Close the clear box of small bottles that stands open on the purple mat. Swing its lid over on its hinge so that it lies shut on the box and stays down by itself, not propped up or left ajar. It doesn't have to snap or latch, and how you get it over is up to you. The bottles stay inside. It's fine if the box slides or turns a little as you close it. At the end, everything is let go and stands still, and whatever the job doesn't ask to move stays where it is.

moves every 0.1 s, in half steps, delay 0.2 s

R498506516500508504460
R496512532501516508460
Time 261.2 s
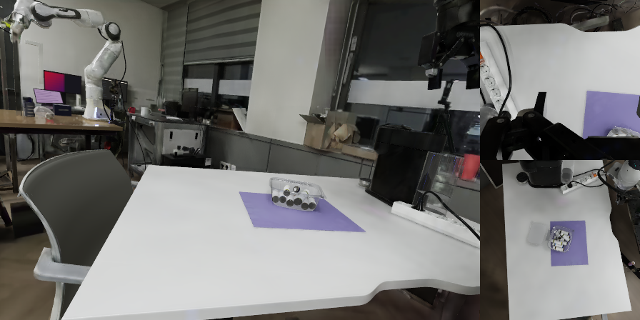C511 R606477374516599494402515484089e595388260

R493522560502530514460
R492528584502542520460
R495522574500536516460
R498524582500538518460
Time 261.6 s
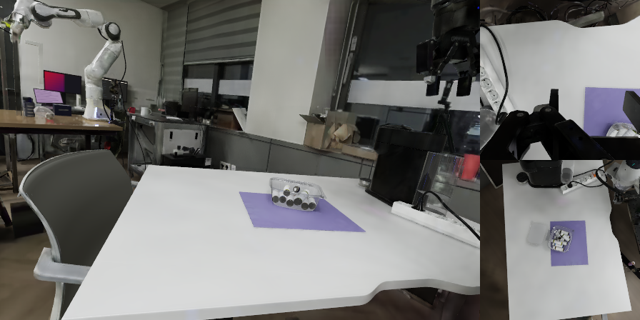C511 R604479378510599494401510493058e595387265

R495526590500544518460
R495518574500536516461
R496522580500538516470
R494524588500542518479
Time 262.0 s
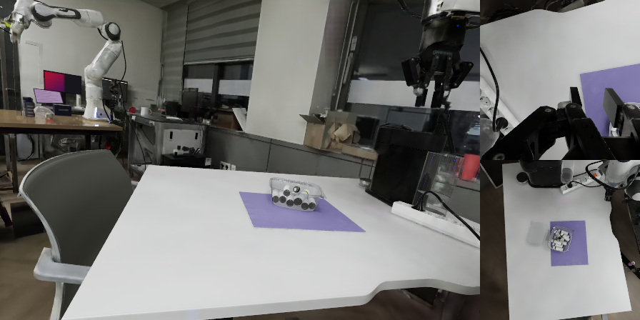C511 R603484388500600494401501511022e595386276

R495518572500534514488
R496522580500538516500
R496526586500542518500
R497518572500536516500
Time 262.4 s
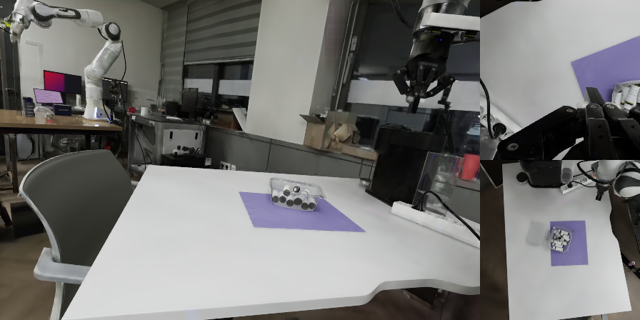C511 R602487397492600495404494527000e594387286

R499524578500538516500
R496528586500542518500
R495520572500534516500
R496526580500538516500
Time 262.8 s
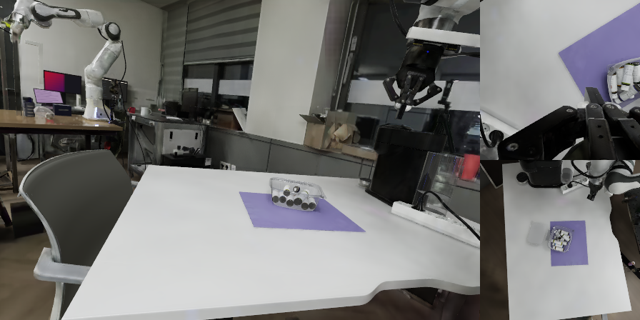C511 R600491407482598498412485544000e594388295

R496530586502542518500
R497522572500536514500
R499528578500538516500
R496530586500542518500
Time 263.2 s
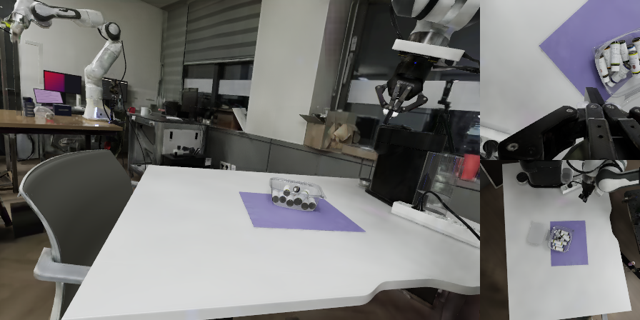C511 R599496417474597502422478559000e594391304

R497522572500534516500
R499530576500538516500
R496534584500542518500
R498526570500534516500
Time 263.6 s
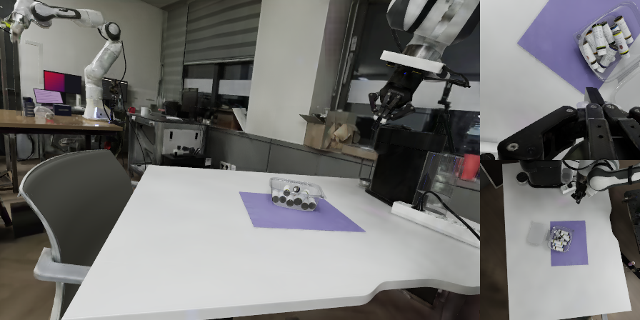C511 R598500425468594507435472570000e594394311

R495532576500538518500
R494536584502542520500
R496526570500534516500
R495534576500536516500
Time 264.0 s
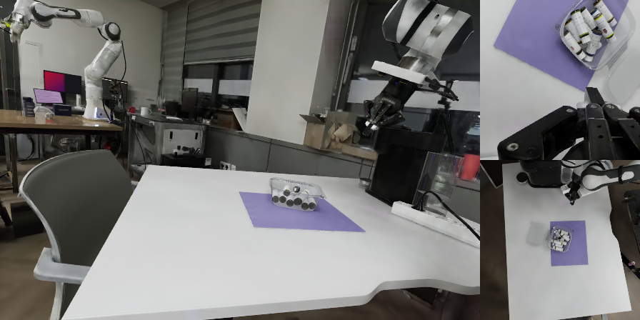C511 R596505435462591515451466581000e594398318

R492538584500542518500
R494528570500534516500
R491538573500538518500
R493544580502542520500
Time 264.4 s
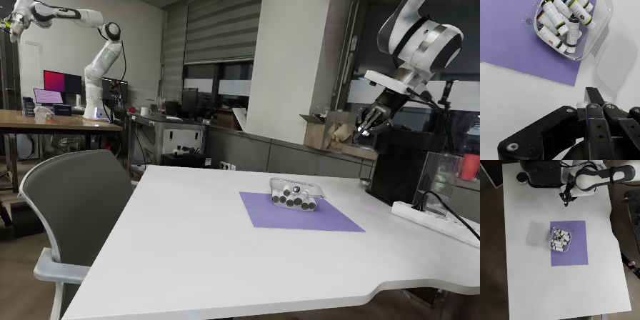C511 R595510443458588522468463587000e594402324

R494532568502534518500
R494542570502538518500
R493548576502542520500
R494536564500536518500
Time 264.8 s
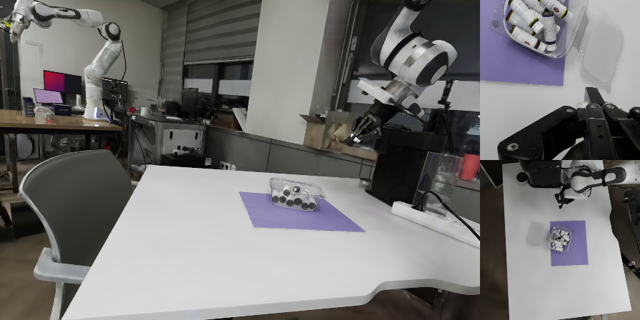C511 R594516451455584530486461591000e594406330

R492546564500536518500
R495548562502536518500
R495544558502534518500
R496544550502532516500
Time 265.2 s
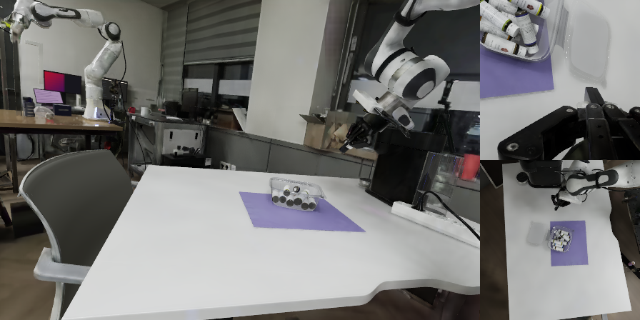C511 R592523458455581538505460591000e594411335

R497540544500530514500
R497532538500526514500
R498526534501522512500
R501516528501518510500
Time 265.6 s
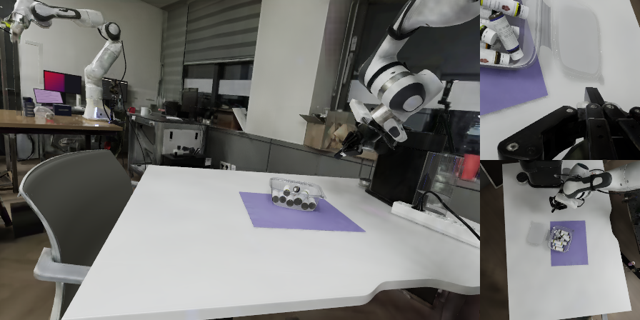C511 R591530463456578544520460590000e594416339

R503514525501516508500
R501512522501516508500
R500514520503516508500
R500516520503516508500
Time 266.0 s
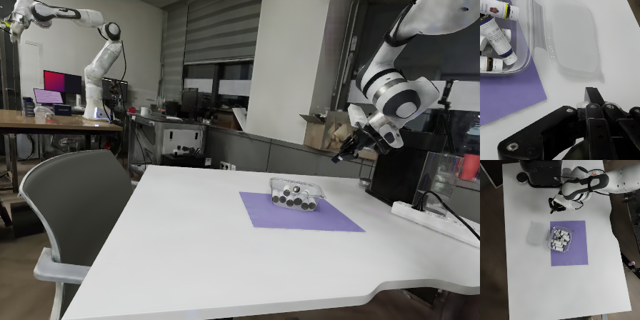C511 R591533464456577547526461588000e594418341

R500516518501512508500
R502512516501508506500
R504504517502506504500
R506500517504506502500
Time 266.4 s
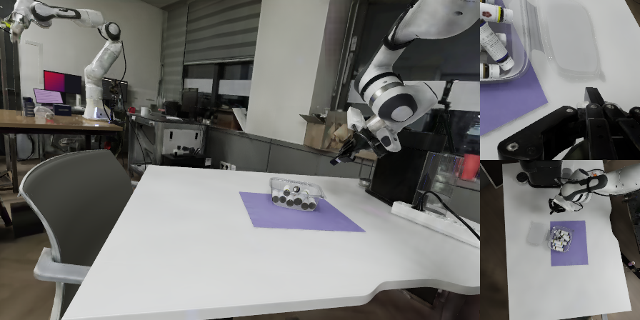C511 R590535465456576549532462587000e595419342

R504498515504504502500
R502498514
R503500512
R503500508
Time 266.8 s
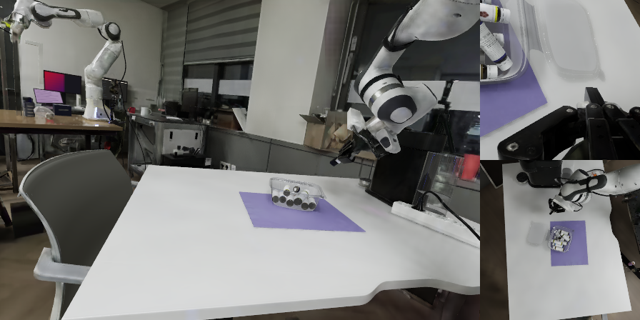C511 R590535466456575550533462586000e595420342

R502502504
hold
hold
hold
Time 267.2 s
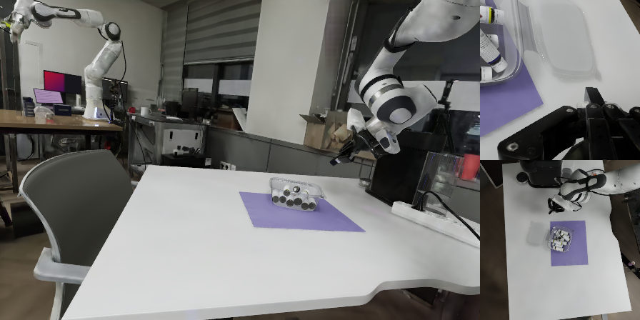C511 R591535467456574551534462586000e595420342

hold
hold
hold
R500522502
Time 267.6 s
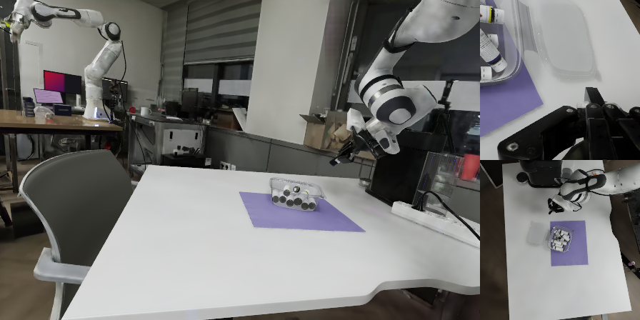C511 R591535467456574551534461586000e595421343

R499544506
R497572510
R496594514
R498580514
R496582516
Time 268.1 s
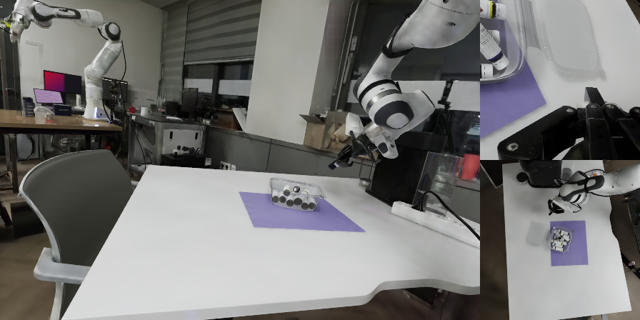C511 R590542467456574551534461586000e596424345

R494582519
R494564519
R490566517502498500500
R488566517
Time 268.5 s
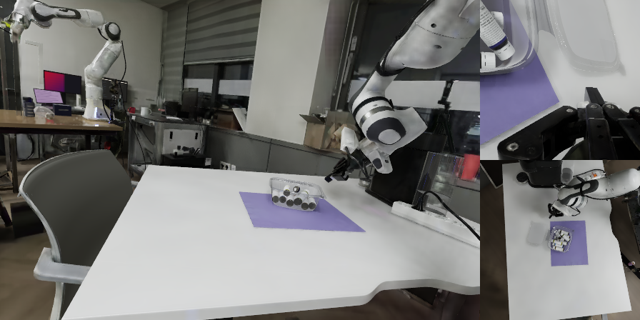C511 R589555468456575550534462586000e596432349

R484562516
R482558516
R478544516
R474532517
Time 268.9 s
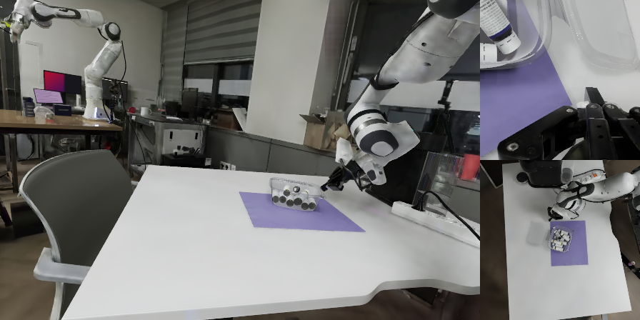C511 R587564468456574550533462586000e596439352

R470516517
R468508514
R468500512
R471498509
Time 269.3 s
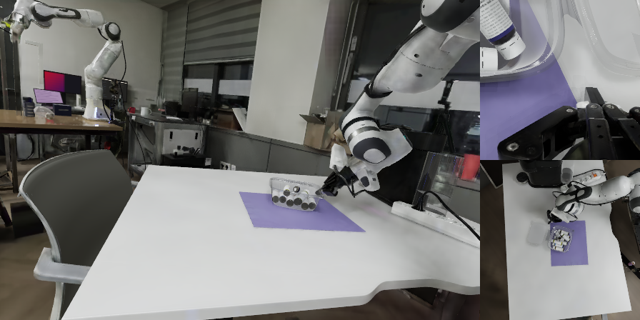C511 R583568470455574550533462586000e596443354

R477488509503492492500
R482480512507486489500
R488462513510480483500
R494446513513476479500
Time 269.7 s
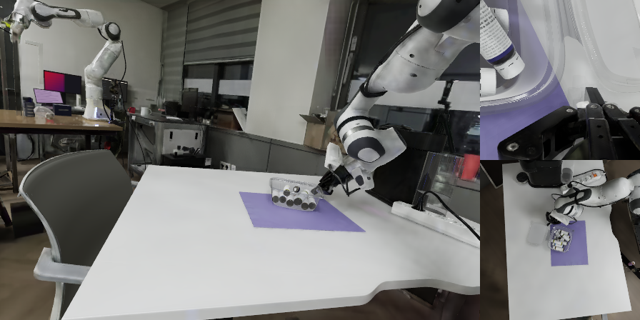C511 R579566472455573551531459586000e594443354

R495426505513472479500
R494410497513472479500
R493400477513472479500
R490396452511470479500
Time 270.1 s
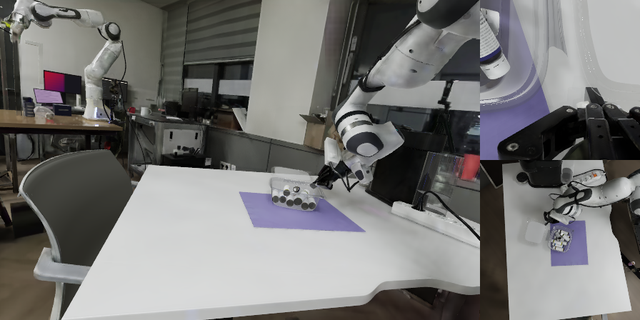C511 R579559476455573552519450585000e594440353

R485406420509470477500
R484416397509470477500
R483440385504476482500
R483458387499486490500
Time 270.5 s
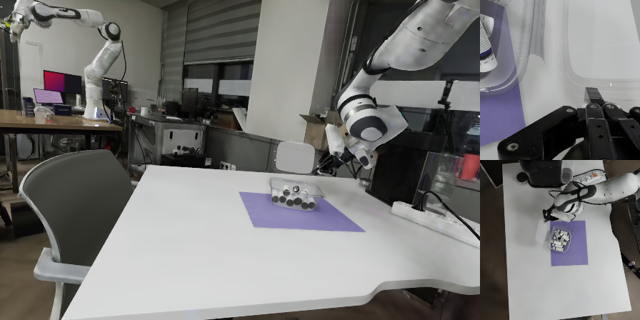C511 R578546473456572553503442581000e593431349

R486474396497492494500
R492482412496496498500
R495486427
R497488437
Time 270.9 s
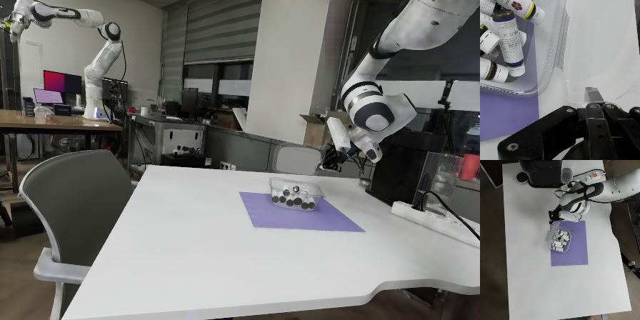C511 R576542462456573552496441581000e593422344

R498490445
R500490452
R499490454
R499490456
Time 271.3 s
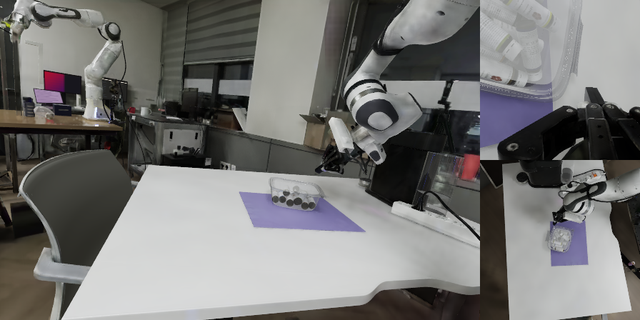C511 R575543457456574551496441581000e593419341

R499490458
R498488464
R500486470
R501486474
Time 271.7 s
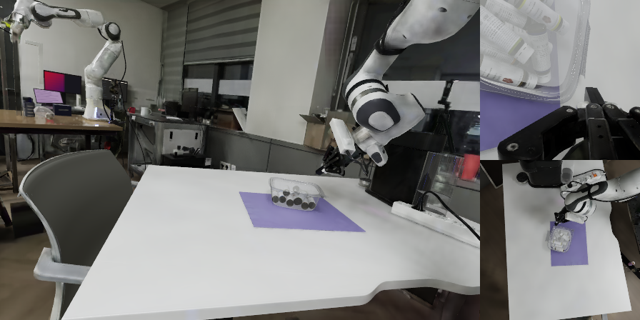C511 R575544454456574551496442581000e593418340

R501486476
R500486480
R500490484
R501494492
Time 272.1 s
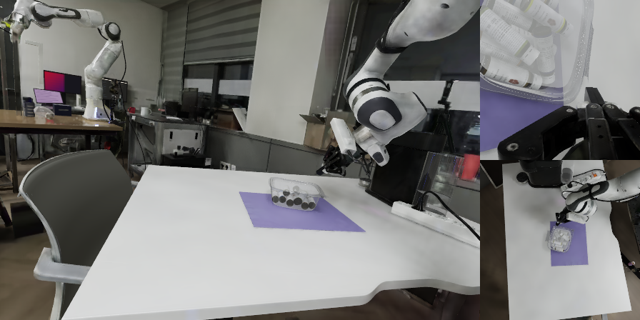C511 R575543452456574551496442581000e593416339

hold
hold
R500504504
R500504504
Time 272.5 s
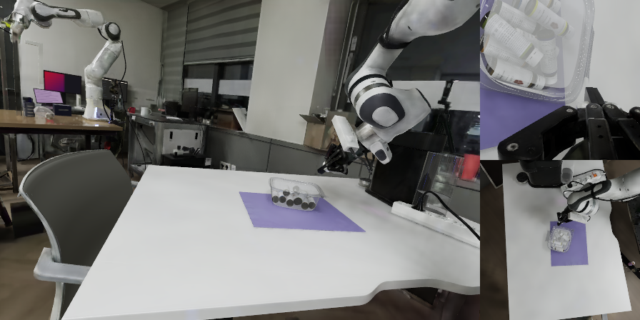C511 R575541451456574550495442581000e593414338

R500504504
R500504504
R500504504
R500504504
R500504504
R500504504
R500504504
R500504504
R500504504
R499502506
R499502506
R499500506
R500500504
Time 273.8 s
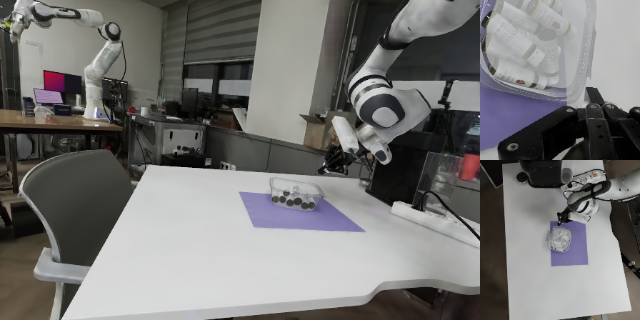C511 R575542450456574550495442581000e593415338

hold
hold
hold
hold
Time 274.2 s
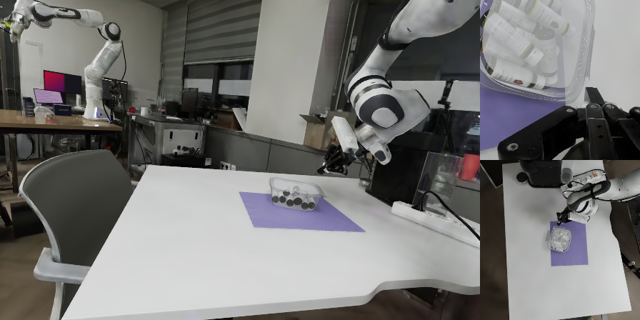C511 R575542451456574550496442581000e593415338

R513480495500500500540
R523460493500500500540
R540428489500500500540
R552400484498498500540
R553388476496498502540
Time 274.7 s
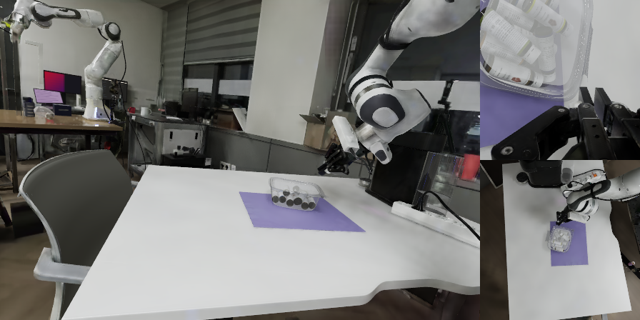C511 R577540452456574551495441581021e594413337

R548390465496500503540
R529422459494500503540
R511456455492500503540
R497482457492498503534
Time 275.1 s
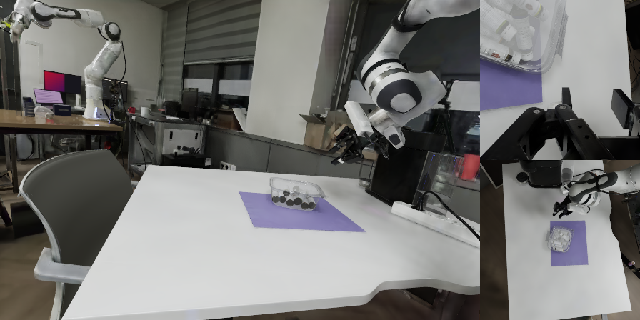C511 R586525454457573553495439579055e595409332

R493494461490498503525
R494496465492498503517
R494494469492498503508
R495490475494500503500
